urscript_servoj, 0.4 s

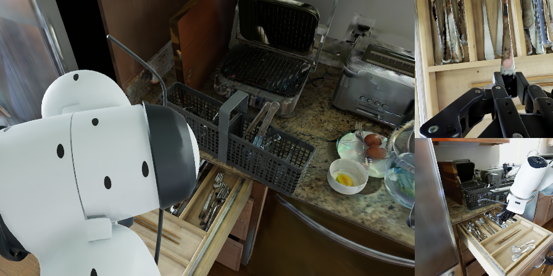R joints 22 7 8 -148 -71 162 -64, 407 241 19, 41 -8 -91, -33 -94 -6, 20. Camera -51 -112 866, 63 17 -75, 27 -96 0
servoj([0.3825, 0.1147, 0.1375, -2.5893, -1.2396, 2.8254, -1.1131])
rq_move(196)

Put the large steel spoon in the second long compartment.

servoj([0.3804, 0.2816, 0.0993, -2.4779, -1.4366, 2.8324, -1.0915])
rq_move(255)
